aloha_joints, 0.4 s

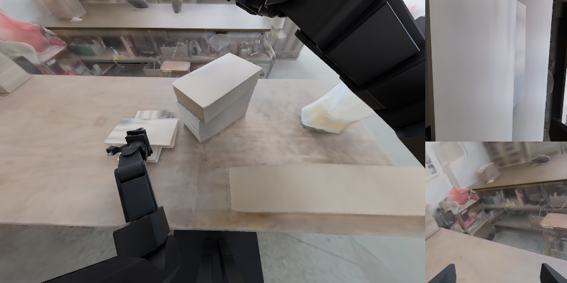R joints -74 29 60 -114 -89 -44 17, 635 -3 485, 77 64 -2, 60 -72 -35, 59. L joints -3 5 22 111 71 42 -16, 512 337 66, 85 25 -46, 47 0 88, 73. Torso joints 42. Base. Camera 218 24 526, 50 0 -86, 0 -100 0
[-0.045, 0.094, 0.386, 1.942, 1.247, 0.733, -0.287, 0.73, -1.287, 0.504, 1.055, -1.981, -1.559, -0.766, 0.293, 0.59, 0.042, 0.000, 0.000, 0.000]

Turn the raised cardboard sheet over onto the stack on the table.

[-0.092, 0.056, 0.346, 2.039, 1.247, 0.844, -0.287, 0.77, -1.287, 0.504, 1.055, -1.981, -1.559, -0.766, 0.293, 0.60, 0.042, 0.000, 0.000, 0.000]
